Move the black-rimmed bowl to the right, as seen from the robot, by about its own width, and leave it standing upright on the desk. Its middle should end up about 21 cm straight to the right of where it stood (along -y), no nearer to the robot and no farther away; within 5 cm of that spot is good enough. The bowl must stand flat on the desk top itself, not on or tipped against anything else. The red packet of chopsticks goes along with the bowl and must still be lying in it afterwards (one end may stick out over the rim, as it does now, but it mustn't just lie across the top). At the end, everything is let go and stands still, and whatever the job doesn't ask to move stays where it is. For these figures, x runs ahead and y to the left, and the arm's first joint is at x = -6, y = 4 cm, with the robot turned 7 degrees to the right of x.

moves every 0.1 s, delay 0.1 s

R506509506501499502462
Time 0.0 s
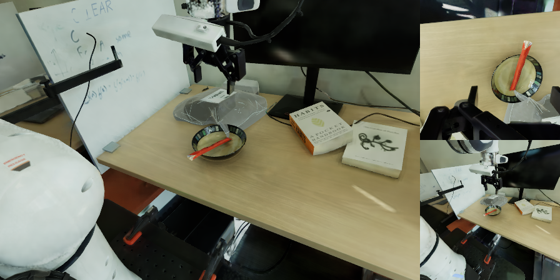C535 R498565390492599515420485558088e440456288

R512517511501498503462
R519527519502497505465
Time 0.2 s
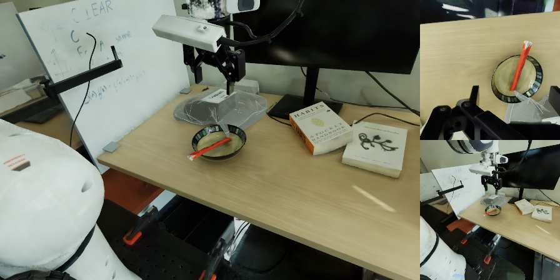C535 R499566390491599515420484558075e441456289

R523534525503496507475
R526538530503495508485
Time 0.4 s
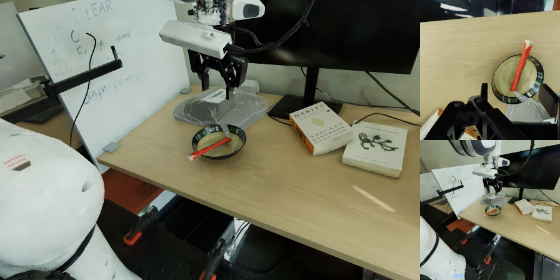C535 R501570392488598516420481557055e444456294

R522531526503495506495
R523531527503495506500
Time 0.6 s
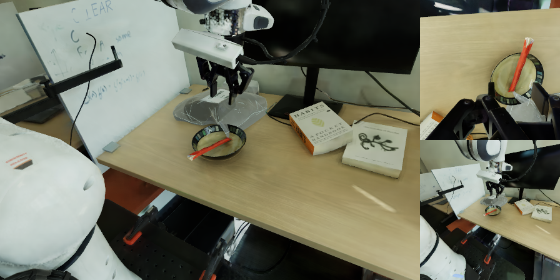C535 R503574394485598516420479555050e448456299

R523531529503495506500
R525533531504495506500
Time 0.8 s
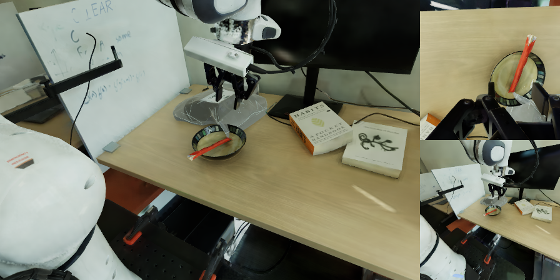C535 R506580398481597517419475553050e453457307

R522527526503496505500
R523530526503496505500
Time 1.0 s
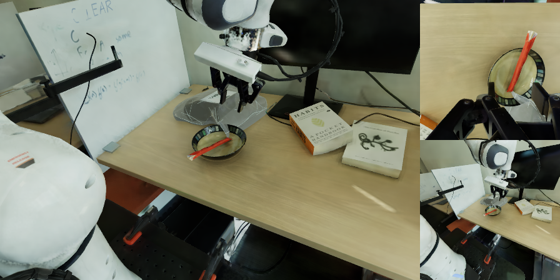C535 R509584401478596518419471552050e456458313

R523532527503495505500
R524535529503495506500
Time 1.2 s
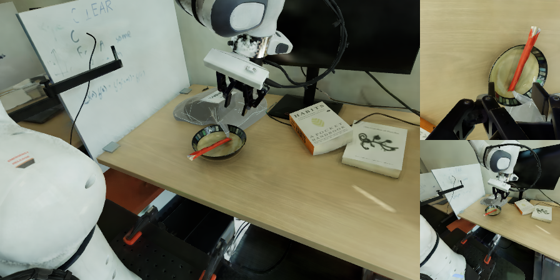C535 R512588404475595519419469550050e460460319

R521529524503496506500
R521531524503496507500
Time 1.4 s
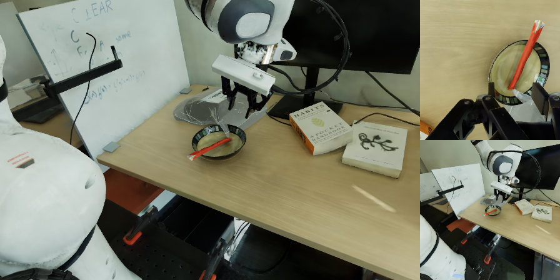C535 R514594408473594519419467548050e463463325

R520532524503495508500
R520535527503494509500
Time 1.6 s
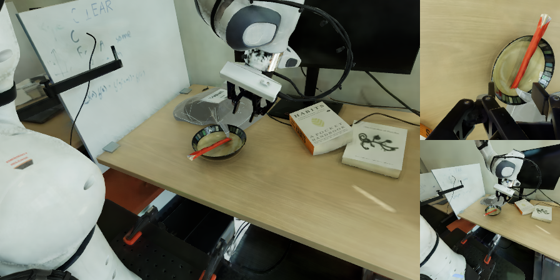C535 R517598410471594520419465547050e466466331

R516528523503495507500
R515532525503495508500
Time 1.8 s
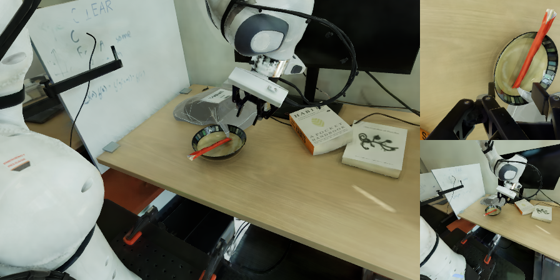C535 R520603413468593519419462545050e470470335

R513534527504495508500
R513535528504495509500
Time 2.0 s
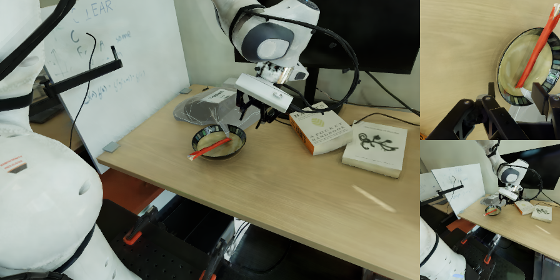C535 R521608415465592519419460543050e473474340

R511530524504496508500
R507528522504496508500
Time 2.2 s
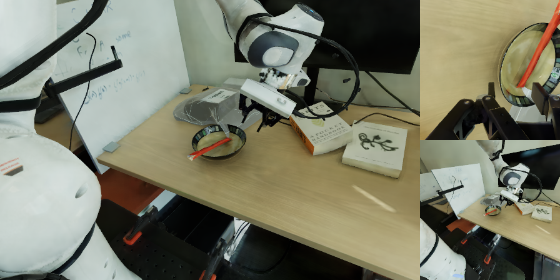C535 R523613418462590520420457542050e477478343

R503524519504496507500
R501520518504496506500
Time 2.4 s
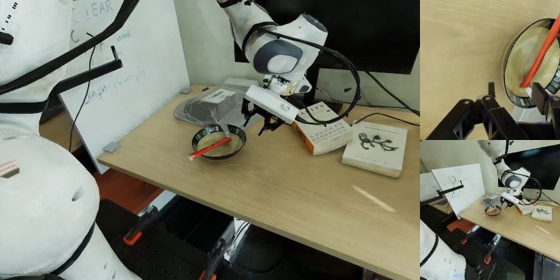C535 R523617420460590520420456541050e479482346

R500516516504497506500
R499513514503497505500
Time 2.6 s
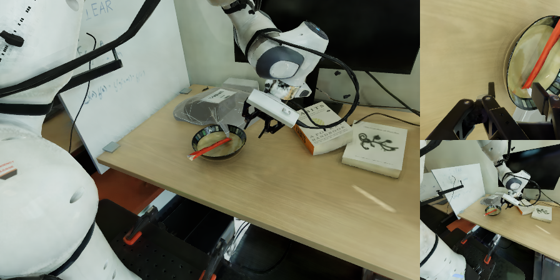C535 R524620421458589520420454539050e481485348

R499510512503498505500
R499508510503498505500
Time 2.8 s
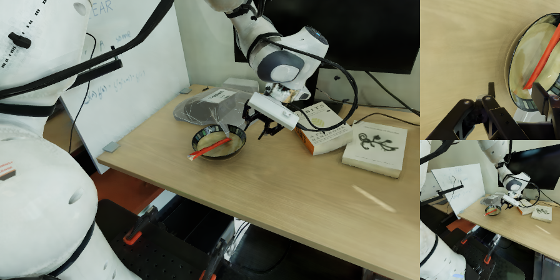C535 R523623423457588520421453538050e483487349

R499506509503498505500
R499506509503498505500
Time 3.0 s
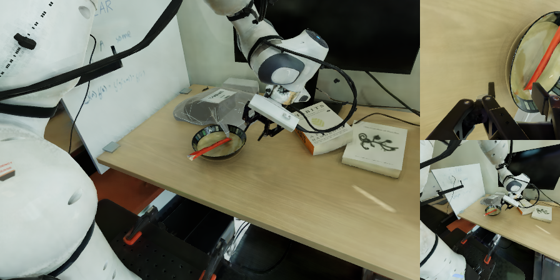C535 R523624424456588519421452538050e484489350

R499506509503498504500
R499504508503499504500
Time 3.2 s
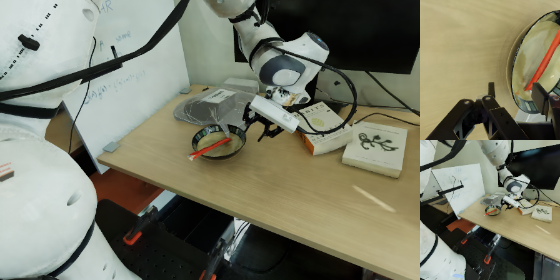C535 R523626424455587519421451537050e484490351

R499502507503499504500
R499499505503499503500
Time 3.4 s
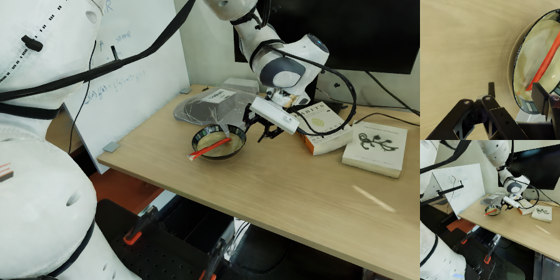C535 R523627425455587519421451537050e485491351

R499497505503499503500
R498496504503499503500
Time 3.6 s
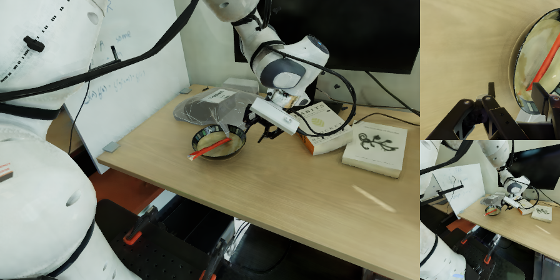C535 R524627425455587520421451537050e485492351

R498496504503499503500
R499497503502499503500
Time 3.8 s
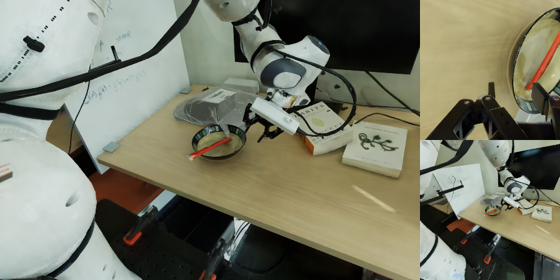C535 R523626425454586520422449536050e485492351

R499499502
hold
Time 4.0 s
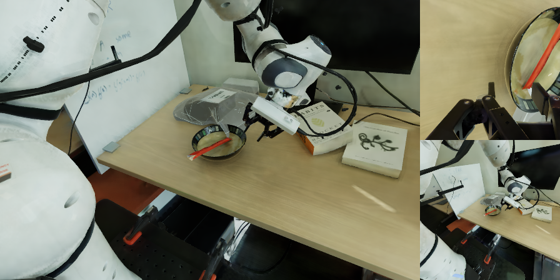C535 R523626426453585521422448535050e486492351

hold
hold
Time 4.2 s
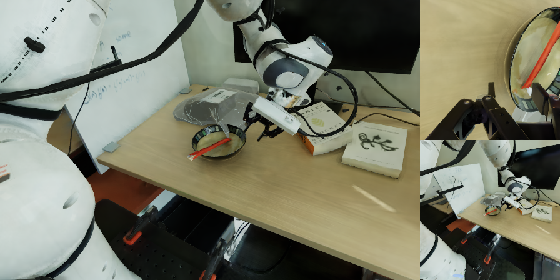C535 R523626426452585521423447535050e486492351

hold
hold
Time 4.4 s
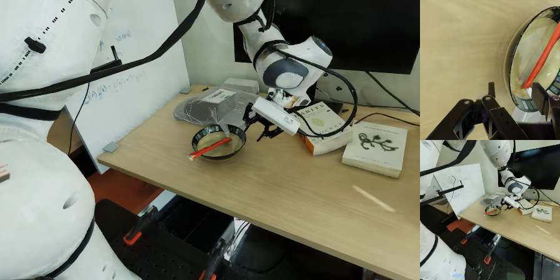C535 R523626426452585521423447535050e486492351

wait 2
R494511502
R489521505
R485527506
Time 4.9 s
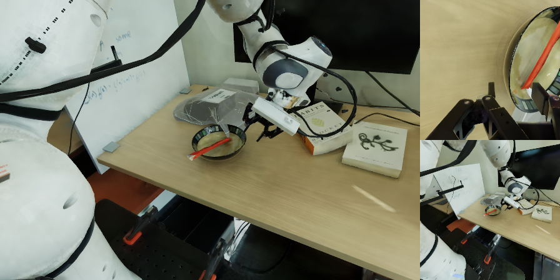C535 R521627426451584521423446535050e486493351

R487530507
R493525507500501497500
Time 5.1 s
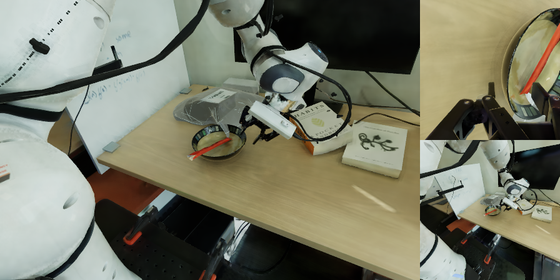C535 R518631427449584521424445535050e487495353

R496521507500501496500
R498517506500501496500
